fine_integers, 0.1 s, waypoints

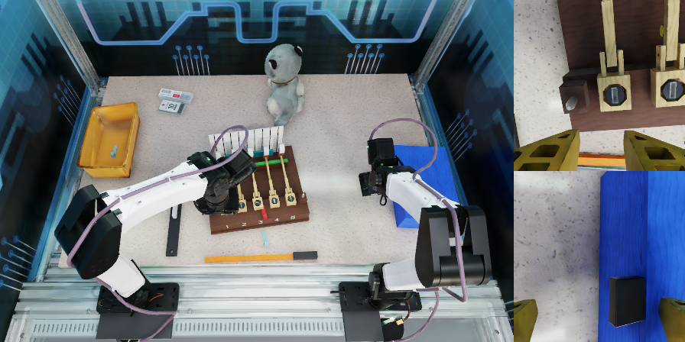R 300 -366 66, 40 -42 -82, -3 -90 44, 80. L 208 101 103, 15 3 -99, 4 -100 -3, 27. Camera -173 7 956, 50 0 -87, -1 -100 0
29988,-36621,6582,26283,832,5609,8016,20760,10130,10274,-31034,-514,-2348,2739

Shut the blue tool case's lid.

29881,-37080,5882,26072,602,5276,8024,19156,7665,10929,-30726,-1314,-2926,2822
